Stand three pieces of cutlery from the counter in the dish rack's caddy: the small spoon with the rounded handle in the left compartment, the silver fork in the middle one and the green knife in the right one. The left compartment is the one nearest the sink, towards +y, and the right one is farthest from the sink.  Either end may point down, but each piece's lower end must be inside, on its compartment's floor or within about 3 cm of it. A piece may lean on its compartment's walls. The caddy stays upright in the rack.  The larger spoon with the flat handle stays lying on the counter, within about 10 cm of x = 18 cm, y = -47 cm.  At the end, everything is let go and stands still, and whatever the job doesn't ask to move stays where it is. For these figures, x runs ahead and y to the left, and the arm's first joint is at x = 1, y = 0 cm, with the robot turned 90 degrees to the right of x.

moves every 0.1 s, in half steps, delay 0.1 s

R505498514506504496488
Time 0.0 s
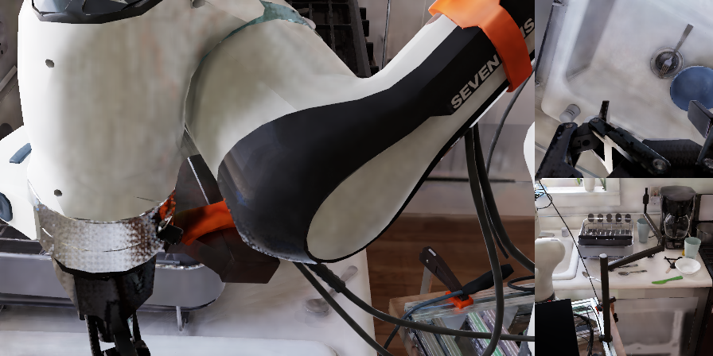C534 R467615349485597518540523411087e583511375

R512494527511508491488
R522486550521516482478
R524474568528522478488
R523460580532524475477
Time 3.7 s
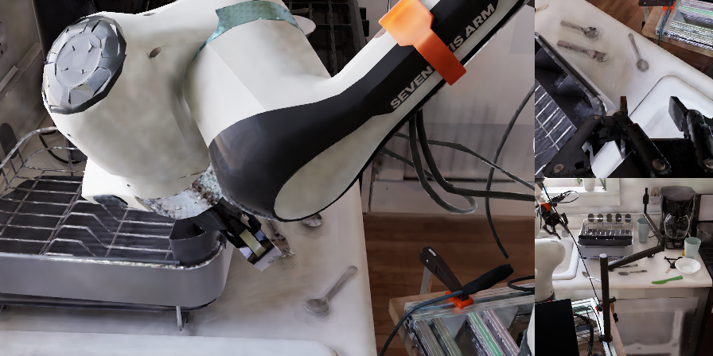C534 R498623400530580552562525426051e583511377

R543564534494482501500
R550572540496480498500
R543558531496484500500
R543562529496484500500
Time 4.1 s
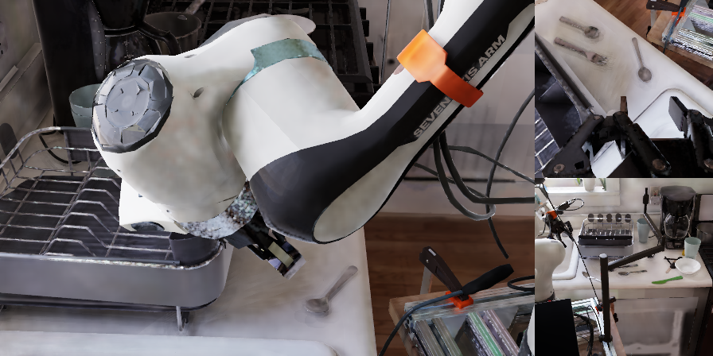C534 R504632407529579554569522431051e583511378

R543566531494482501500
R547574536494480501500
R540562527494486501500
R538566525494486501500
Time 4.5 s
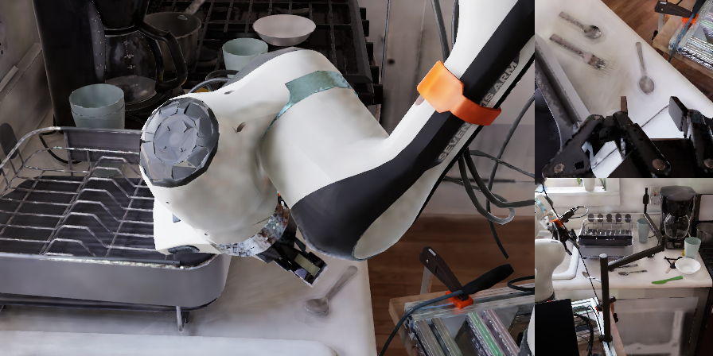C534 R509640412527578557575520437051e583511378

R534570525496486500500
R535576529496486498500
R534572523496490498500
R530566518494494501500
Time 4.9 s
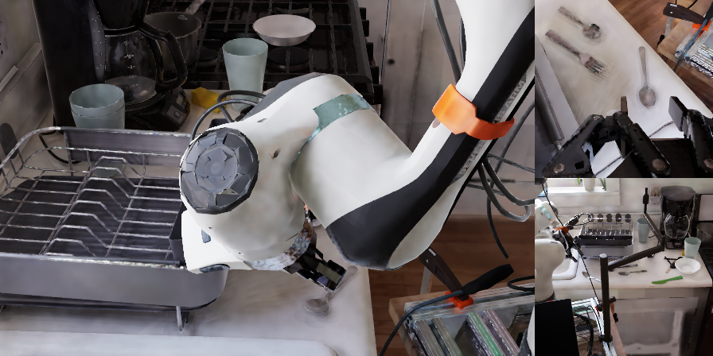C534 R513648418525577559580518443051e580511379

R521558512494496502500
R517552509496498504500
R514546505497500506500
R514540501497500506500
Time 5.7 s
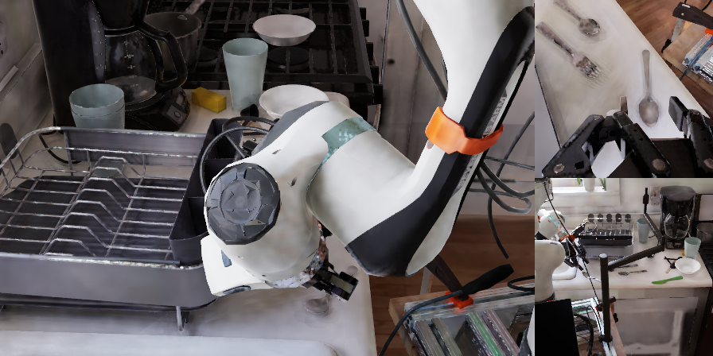C534 R516656423524576561584515448051e572511380

R513530493495504508500
R511524489495504508500
R511520487495504508500
R509516485495504508500
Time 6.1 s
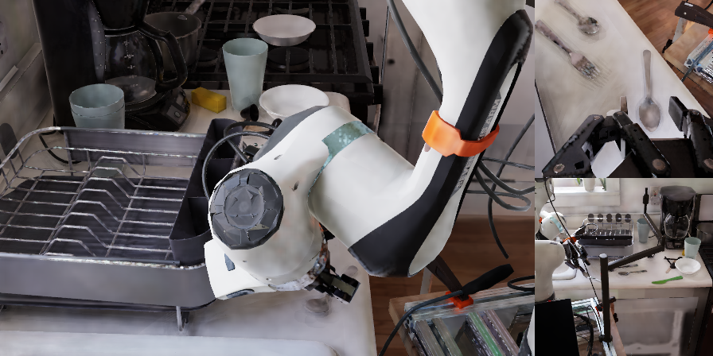C534 R516658424524576561584515448051e570511381

R509516485495504508500
R509516485495504508500
R509512489497504506500
R507508493498504504500
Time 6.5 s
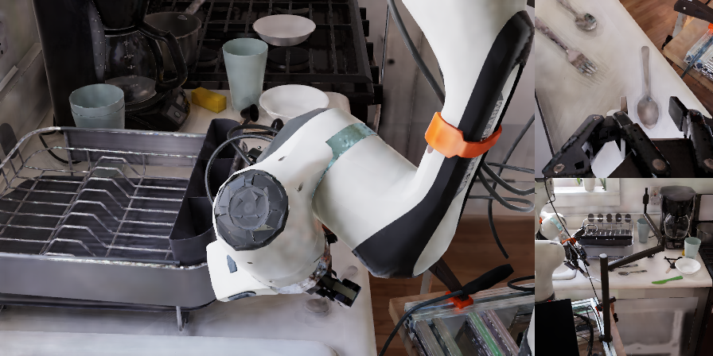C534 R517660423523577559583516447051e570511381

R504502496
hold
hold
hold
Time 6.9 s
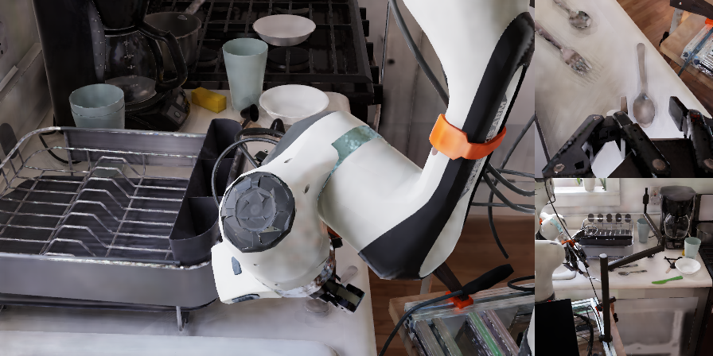C534 R518660422523578559582517446051e570511381

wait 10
R498514500500498500500
R494530501498496500500
R492540501
R494548501
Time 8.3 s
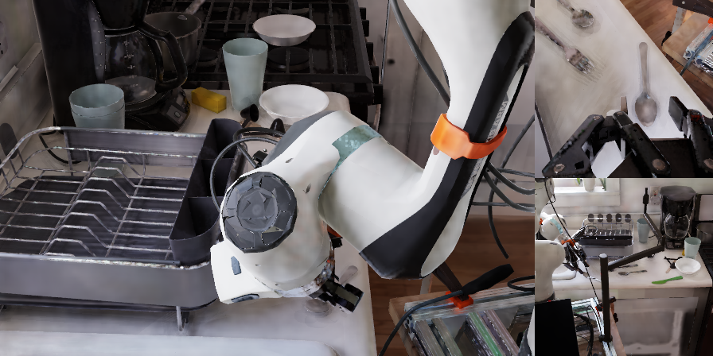C534 R517661422521578559583518447051e569512381

R494544502
R492538505
R490528505
R488520505
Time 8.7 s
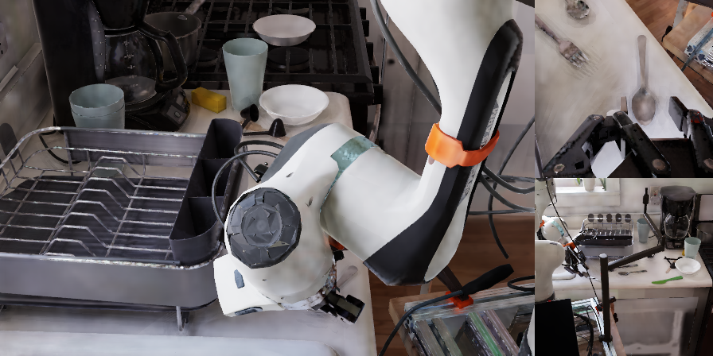C534 R517665422521578559583517448051e565512382

R490516505
R490514505
R490514505500502502460
R492514505500502502460
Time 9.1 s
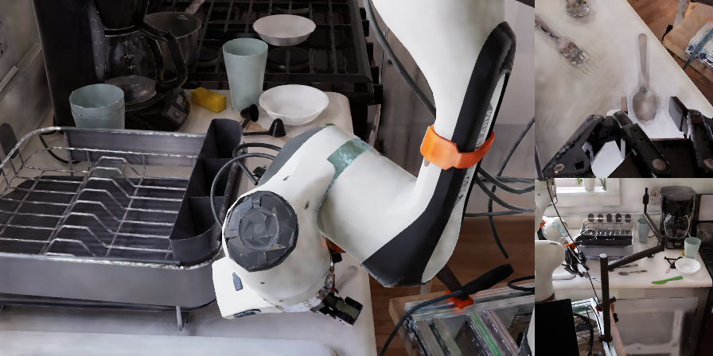C534 R517665422521578559583517447049e563513382

R494514504500502500460
R496512502500500500462
R496508500500500500471
R502508498500500500472
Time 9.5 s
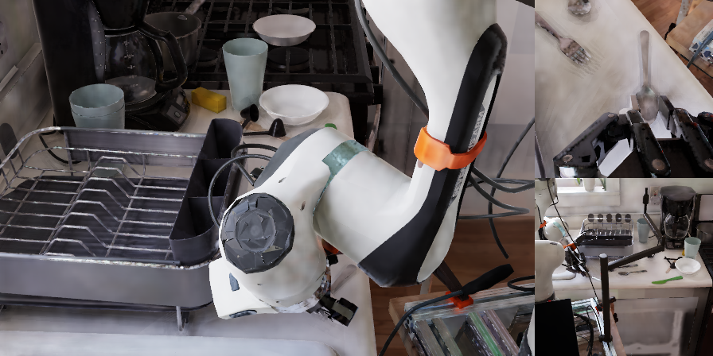C534 R516666423521578559583518447029e561513382

R504498496498500498472
R508488495
R509468493
R513448491
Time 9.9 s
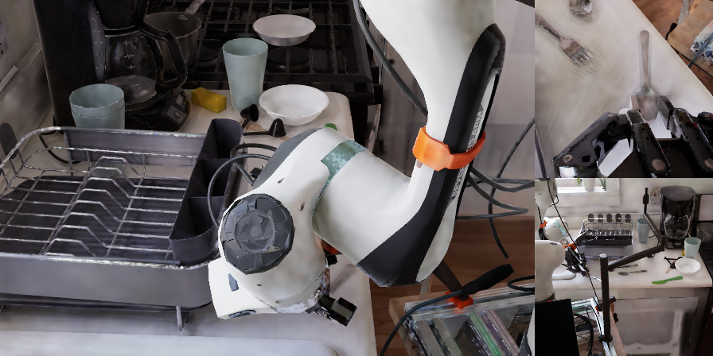C534 R516666423521578559583518447029e562513382

R513448491
R515452493
R517464493
R521472492
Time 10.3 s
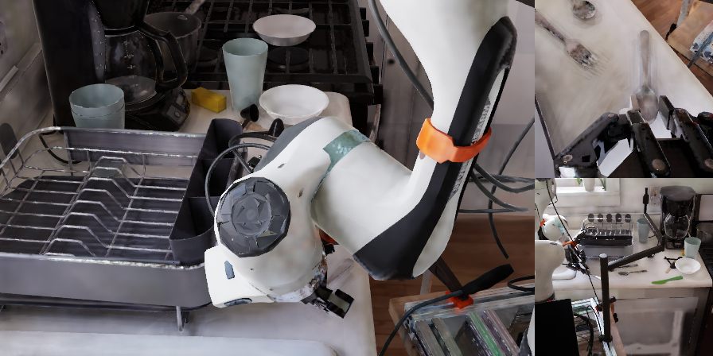C534 R515663423520579558582519446029e566512382

R521478492
R519478492
R513480493
R505482494
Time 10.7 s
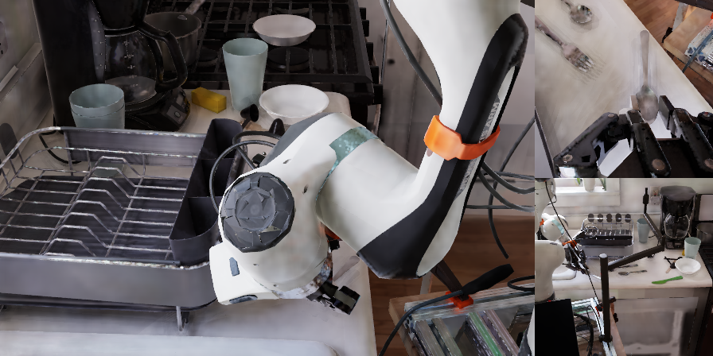C534 R517661423522579558583517446029e569512381

R499488494
R498494496
hold
hold
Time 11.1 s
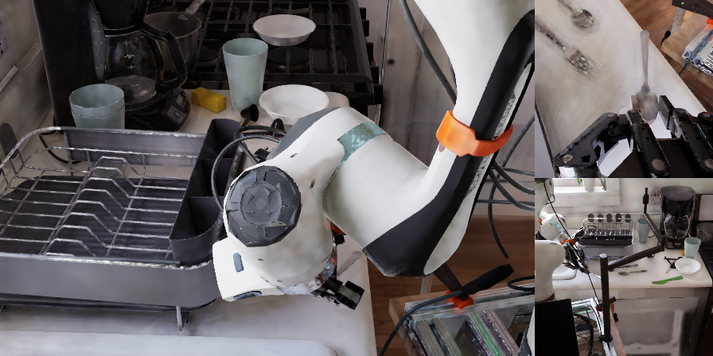C534 R517659422521579558583517447029e572511381

R498504500
R498504500
R498504500
R498504500
R498504500
R498504500
R498504500
R498504500
R496502500
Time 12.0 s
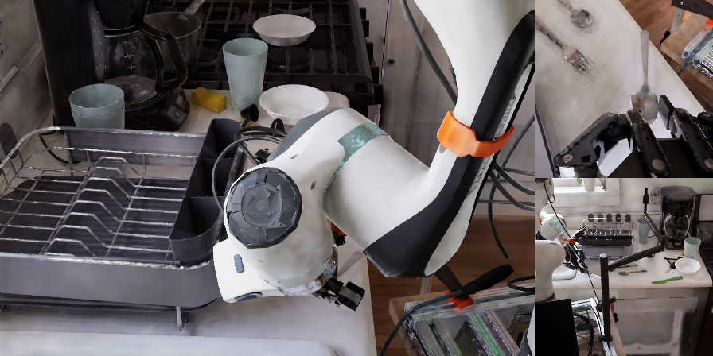C534 R518660422521578558583516447029e572511381

R496502502
R496500500
hold
hold
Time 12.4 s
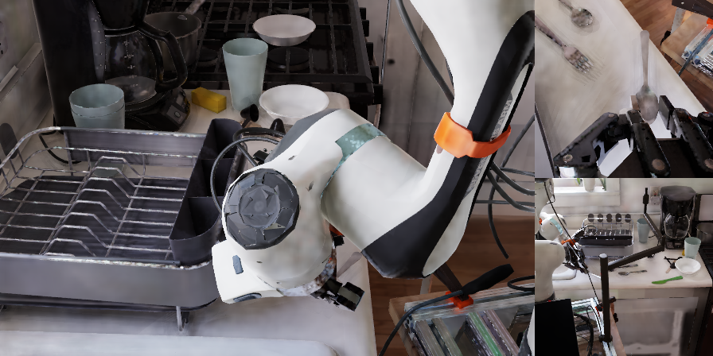C534 R517660422522578558583516447029e571511381

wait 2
R496474498495508506490
R490448495487514511490
R478412496477520518490
R468380503472522522490
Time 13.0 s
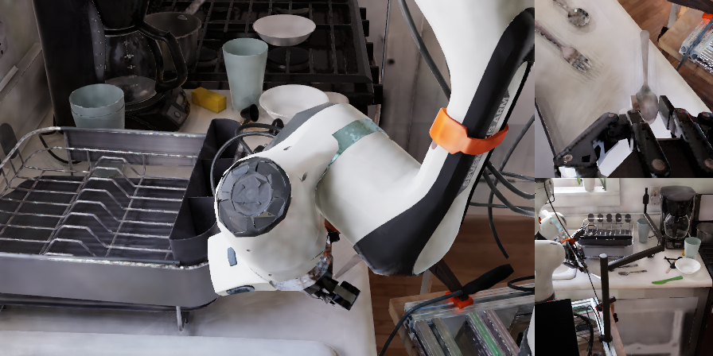C534 R515657420523582553579517440029e577511381

R462364507468524529490
R460358507464524531490
R458366506465524533490
R456372506465522533490
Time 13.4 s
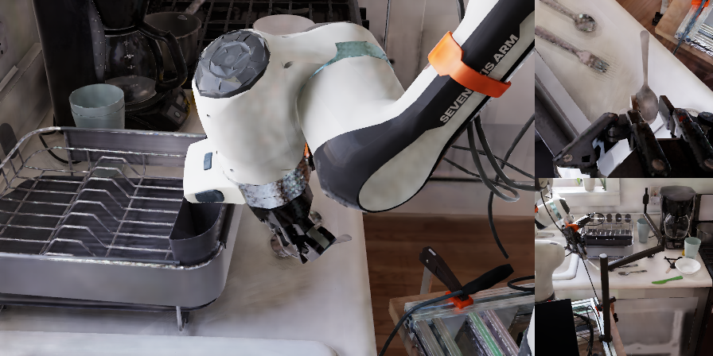C534 R508638422517592536565517426029e594512380

R454382506467522535490
R452388506467524535490
R451394508469524535490
R449398508469524535490
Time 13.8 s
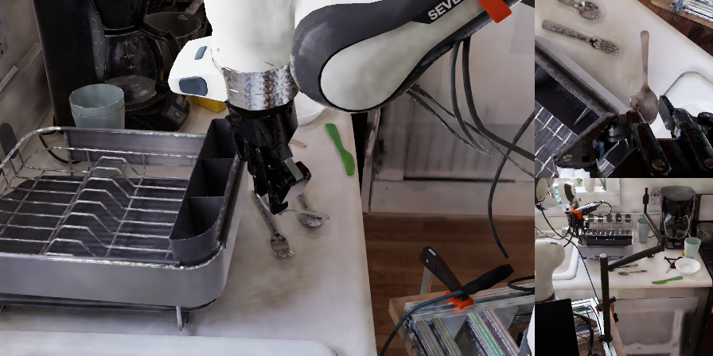C534 R499621422503598519550515415029e606515382

R449402510471524537490
R449408512471524537490
R449414512473524538490
R447420515475524542490
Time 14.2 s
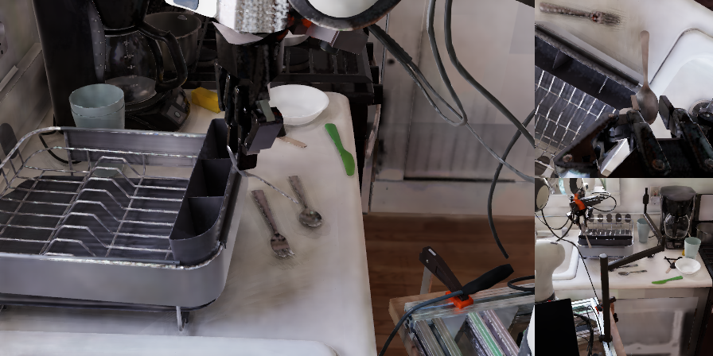C534 R491607423488599505536510407029e611517383

R443428515478526544490
R443436515480528546490
R447448513482528548490
R449456512482528548490
